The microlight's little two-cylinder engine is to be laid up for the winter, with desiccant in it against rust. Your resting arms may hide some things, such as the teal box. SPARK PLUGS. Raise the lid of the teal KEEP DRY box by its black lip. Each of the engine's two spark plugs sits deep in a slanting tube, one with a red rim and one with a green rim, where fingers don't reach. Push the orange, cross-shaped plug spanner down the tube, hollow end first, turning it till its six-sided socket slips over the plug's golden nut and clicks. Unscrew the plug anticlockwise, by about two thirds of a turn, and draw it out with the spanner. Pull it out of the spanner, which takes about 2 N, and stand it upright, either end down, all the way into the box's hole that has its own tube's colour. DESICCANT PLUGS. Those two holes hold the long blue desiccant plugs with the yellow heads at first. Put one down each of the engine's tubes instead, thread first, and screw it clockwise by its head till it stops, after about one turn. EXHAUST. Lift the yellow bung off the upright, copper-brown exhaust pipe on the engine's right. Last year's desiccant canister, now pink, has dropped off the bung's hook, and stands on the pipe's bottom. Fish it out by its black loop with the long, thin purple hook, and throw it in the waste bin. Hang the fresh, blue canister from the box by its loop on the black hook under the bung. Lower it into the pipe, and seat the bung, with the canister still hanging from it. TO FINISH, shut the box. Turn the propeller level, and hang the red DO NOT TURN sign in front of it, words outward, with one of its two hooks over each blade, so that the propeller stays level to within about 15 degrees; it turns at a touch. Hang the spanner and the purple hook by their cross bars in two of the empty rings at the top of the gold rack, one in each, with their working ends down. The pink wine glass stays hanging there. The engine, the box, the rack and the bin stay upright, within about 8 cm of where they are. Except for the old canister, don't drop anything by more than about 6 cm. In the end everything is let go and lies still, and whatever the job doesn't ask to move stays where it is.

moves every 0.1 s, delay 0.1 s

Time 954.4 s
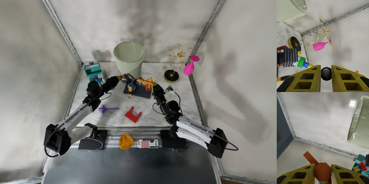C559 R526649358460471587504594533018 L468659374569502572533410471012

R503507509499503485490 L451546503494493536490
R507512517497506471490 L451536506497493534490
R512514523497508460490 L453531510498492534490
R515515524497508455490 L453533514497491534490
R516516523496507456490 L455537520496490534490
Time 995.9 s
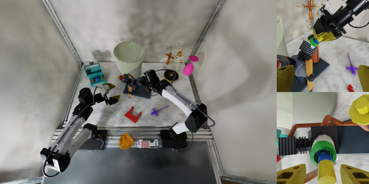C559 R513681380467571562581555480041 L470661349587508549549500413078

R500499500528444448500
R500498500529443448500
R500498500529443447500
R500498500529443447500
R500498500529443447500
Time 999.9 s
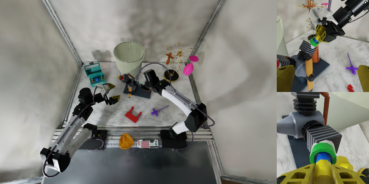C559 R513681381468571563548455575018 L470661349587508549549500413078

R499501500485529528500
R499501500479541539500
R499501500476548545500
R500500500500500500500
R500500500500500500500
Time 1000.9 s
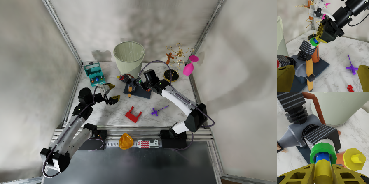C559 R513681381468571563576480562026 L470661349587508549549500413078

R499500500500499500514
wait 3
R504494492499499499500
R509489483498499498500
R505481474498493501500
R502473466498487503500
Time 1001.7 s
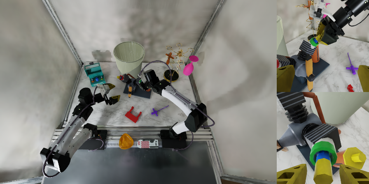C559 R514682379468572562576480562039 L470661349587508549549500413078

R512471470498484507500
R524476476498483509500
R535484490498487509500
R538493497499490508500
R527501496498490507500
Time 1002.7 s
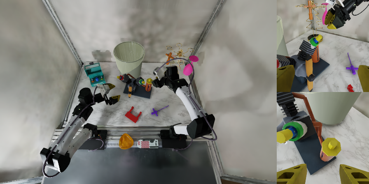C559 R534675383451566557570491570039 L470661349587508549549500413078

R495517518498494505500
R496512514499495505500
R497508510499496504500
R497507507499497503500
R497507506498497503500
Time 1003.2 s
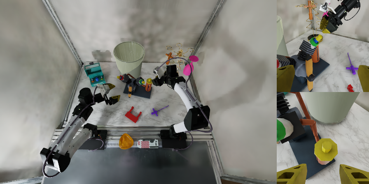C559 R535683390448567553569496572039 L470661349587508549549500413078

R498506505498498503500
R499505505498498503500
R499503505499498502500
R499503505499498502500
R498500504
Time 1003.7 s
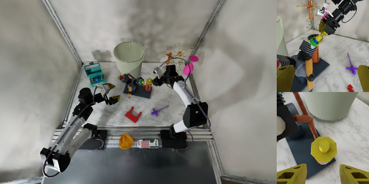C559 R535688392448569551569498573039 L470661349587508549549500413078

R498497503500498503500
R498495502500498503500
R497494501501498503500
R497494501501498503500
R497493501501498503500
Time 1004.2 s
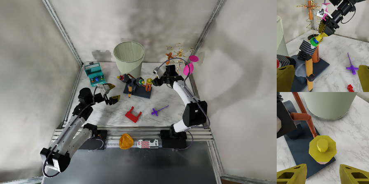C559 R535688392448569550569499573039 L470661349587508549549500413078

R498494501
R498495501
R498496501
R499499500
hold
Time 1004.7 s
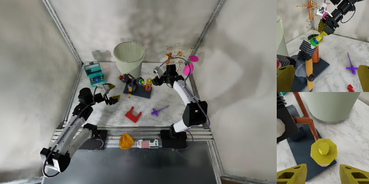C559 R535687393445567550568500574039 L470661349587508549549500413078

hold
hold
R495507504
R491513508500502499500
R487517511
R487518511
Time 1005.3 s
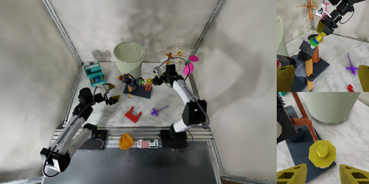C559 R534688394445567550567500574039 L470661349587508549549500413078

R488517508499503499500
R492516507499504499500
R494515506498504499500
R495515504498504499500
R495516503498503499500
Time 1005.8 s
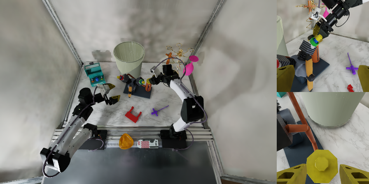C559 R530692398444566551567500574039 L470661349587508549549500413078

R495514503498503498500
R495515503498503498500
R496515501497503498500
R497511500498504498500
R499508499498504499500
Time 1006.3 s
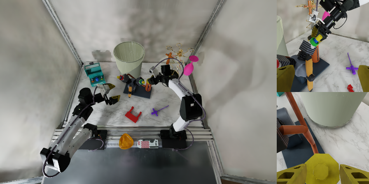C559 R528694400444566550567500574039 L470661349587508549549500413078

R499508499498503499500
R499508498498503498500
R499508497498503498500
R500508497498503498500
R501508498
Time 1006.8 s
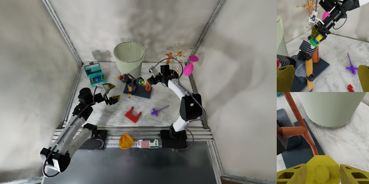C559 R528695400446566551568499573039 L470661349587508549549500413078

R502506498
R501503499
hold
hold
hold
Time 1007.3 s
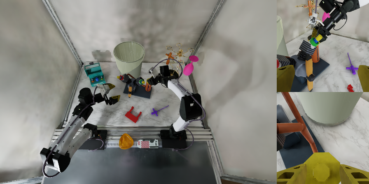C559 R528696400448568551570500572039 L470661349587508549549500413078

R499500499500499501460
R500499500500499501460
R500499499500499501483
R500499500500499500483
R500500500500499500483
R501492498
R501485497499499500490
R501478496498499500490
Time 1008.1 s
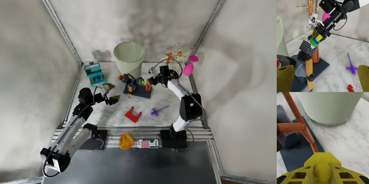C559 R528696400447568551570500572017 L470661349587508549549500413078

R501471495497500500490
R501466495
R502466493498499500490
R504467486495499499490
R506466480494498498490
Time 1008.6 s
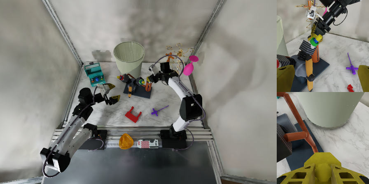C559 R528689400448569550570501572017 L470661349587508549549500413078

R512452475495498499490 L507497500501501499500
R517439471496498499490 L514495500502503498500
R516424469500498501490 L519492500503504497500
R515415466504498502490 L520489503504503496500
R501429452504494502490 L520488504504502495500
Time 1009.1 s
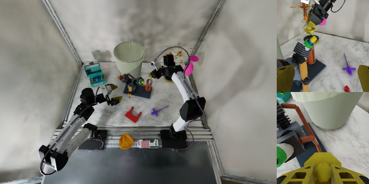C559 R530671397448570549570502572017 L475661347589508544544500410078

R487446440502491501490 L520486503505502494500
R475469430499488500490 L520484502505503494500
R465480426498486500490 L520485503505503494500
R464485428499487500490 L521485502504503494500
R468492430498489499490 L521483502505503493500
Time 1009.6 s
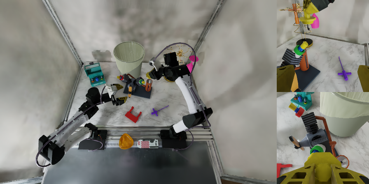C559 R519653375439566543557499582017 L485661347593506537537499407078

R469494433498489499490 L521484501504504494500
R469494433498488499490 L521483500504504494500
R484495454499493499490 L514483501504502495500
R499497475 L508480502505500494500
R510498492499503498490 L502477504505499494500
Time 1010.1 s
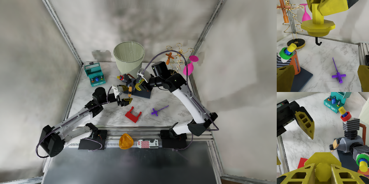C559 R504651354431566530540500592017 L492664346595506532532497405078

R512499496499504498490 L501478504505499494500
R511498496499504498490 L501481503504499495500
R511497496499503499490 L501482503504499496500
R509496496 L501484503503499497500
R507495496 L501490502502500498500
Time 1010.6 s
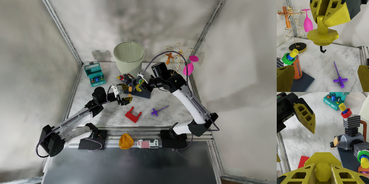C559 R506652353433568531542501591017 L492659347594501533533500406078

R504496498 L500496501
R502497500
R500499502 L500502499
R500499502 L500502499
R499499501 L500502499
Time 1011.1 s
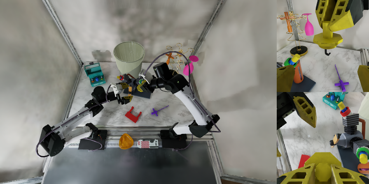C559 R507651352433568532543500590017 L492658347594500533533500406078

R499499501
R498499501
R498499501
R499499501 L500502500
R499499500
R499499500
R499499501
R499499500
R499499501
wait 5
R500500505500509500490 L499501505499492500500
R500499510500518500490 L497501509499484500500
R502499514500526500490 L495501512499478500493
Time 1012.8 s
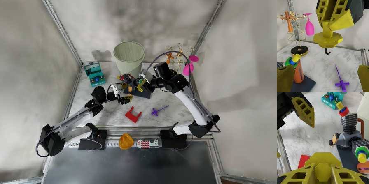C559 R508651353436568535548501587017 L493658347593500536536500407078

R503498516501530501490 L491499515499473500493
R503497515502529502490 L489499514499473500494
R503498514502528502490 L490501512499475500500
R496498507502520502490 L497500501499484500500
R490499502502513502490 L504498491500491499500
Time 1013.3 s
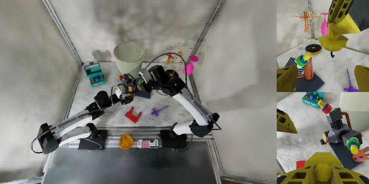C559 R507651355448569550570501571017 L494657349582501557557500418070

R491499502502508501490 L503497492500495499500
R493499504502506501490 L499496497501496499500
R496498506502505501490 L495496503501496499500
R496497505503504501490 L495496502
R496497504503503501490 L496496500
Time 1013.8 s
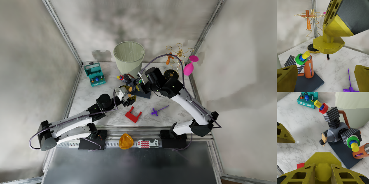C559 R506652355451569553574501568017 L495657346581501559559500419070

R495497504503502501490 L497496500
R496498504502502501490 L497496500
R497499503 L498497499
R498500502 L499498499
hold
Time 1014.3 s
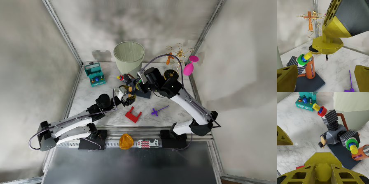C559 R505651356452568555575500566017 L495656347580500561561500420070

hold
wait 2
L509499506
L518497512
L524495517
L524489517
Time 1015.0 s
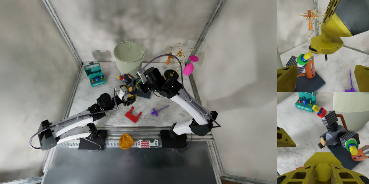C559 R505650356451567556575500566017 L497658349579503561561500420070

L518486513503500497500
L514481511504500495500
L513481510504500495500
L512485509504500495500
L509487507503500496500
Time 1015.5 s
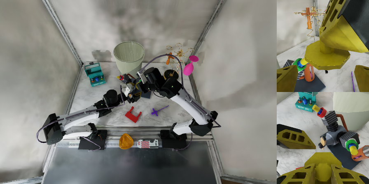C559 R505650356451567556575500566017 L503658353579505561561500421070

L508487506503500496500
L508486507503500496500
L510487508503500496500
L510489508503500496500
L508489506503500496500
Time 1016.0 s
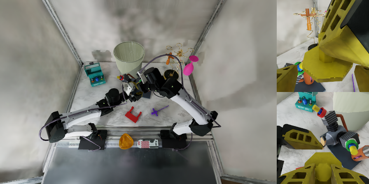C559 R505650356451567556575500566017 L506658355579504561561500421070

L505488505503500496500
L504487504503500496500
L504487503503500496500
L504488503503500496500
L503489503503500497500
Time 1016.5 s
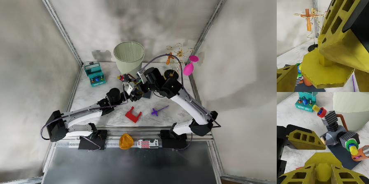C559 R505650356451567556575500566017 L507657356579503561561500421070

L503491503502500497500
L501493502
L501497501
hold
hold
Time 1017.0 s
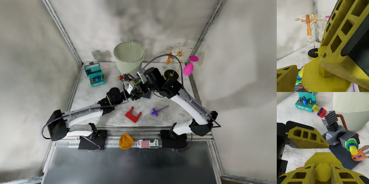C559 R505650356451567556575500566017 L508655356579500561561500421070

hold
L500501500500500501460
L500501500500500501460
L499501500500500500460
L500501500499500500460
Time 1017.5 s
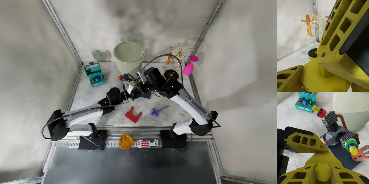C559 R505650356451567556576500565017 L508655356579500561561501421054

L500501500499500500460
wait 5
R501501499500500500514
R501501499500500500510
R501501499500500500508
L499498500
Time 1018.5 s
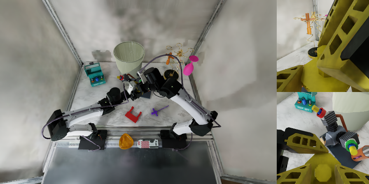C559 R505651356452567556576500565027 L508656356579501561561501421054

L499497500
L500497500
R504497495499500499500 L500496499
R508494492 L500496500
R513494488498500497500 L499496500
R518493484497501496500 L499496500
R521488479497500496500 L500496500
R522484475497499497500 L499496500
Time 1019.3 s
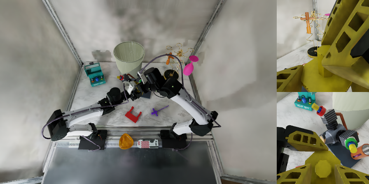C559 R506650355453569555576499566027 L508656356580501561561500420054

R520474473500494501500 L499496500
R516465473504490505500 L499497500
R532478479505490503500 L474505505500491501490
R549495484505492500500 L448512510499483503490
R560518492504496492500 L427521511497477505490
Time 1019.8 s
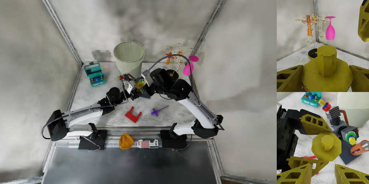C559 R513645347449568552570498571027 L505653357578498563563500422054

R559533497503497484500 L419534513494474508490
R537540497501491479518 L424541512492476509490
R521545497499486475518 L429546512491478509490
R511545494498482474510 L431544513491478508490
R508544494498481473500 L432540514492479506490
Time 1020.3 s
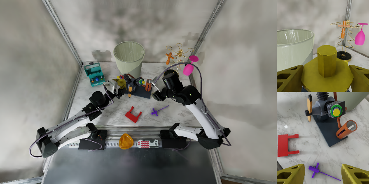C559 R531661346463579549560481577044 L471651361552493585585498448054

R508545496497481472500 L433539519492477504490
R508546497497480472500 L433541523492476503490
R509546497497480472500 L438549528489476503490
R510544497498480472500 L440554532488475502490
R509542497498479473500 L449555533487478501490
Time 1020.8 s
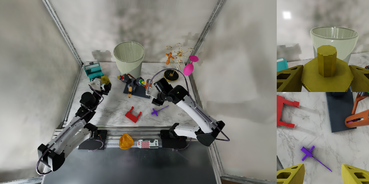C559 R532681343479591535530472591044 L442657371518494598598496481054

R509542498497478473500 L455556535487479500490
R508542500497478474500 L462558535486481499490
R507541501497478475500 L465558533486481499490
R506540502497477476500 L467559532486482499490
R505539503497477477500 L467557531486481499490
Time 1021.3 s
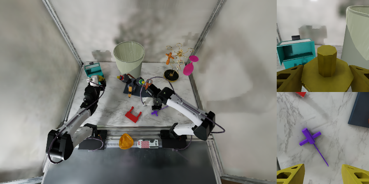C559 R535698341500597524496476597044 L429675385495511599600495506054

R504539503496476477500 L467553531487481499490
R504540503496476477500 L468547532488481499490
R507540499493479478500 L471541534489484499490
R510540494492483478500 L474541534489486500490
R509526495494489484500 L482529521492491500490
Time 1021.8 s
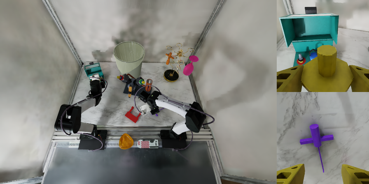C559 R536718338523596515461494592044 L418697401473531591596498529054

R506512498498494490500 L489519508495494500490
R504500503501498495500 L493509498498497501490
R505497503501499496500 L494508497498497501490
R506497502500499496500 L495508497497498501490
R506497501500499496500 L495510497497498501490
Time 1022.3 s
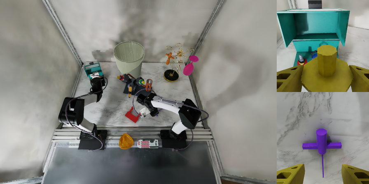C559 R536721338527595515457498590044 L416700404470533590595499532054

R505497501500500496500 L496510497497498501490
R505498500500500496500 L496510497497499501490
R504498499499501497500 L497509497497499501490
R503497498 L499507497
R502497498 L500506497
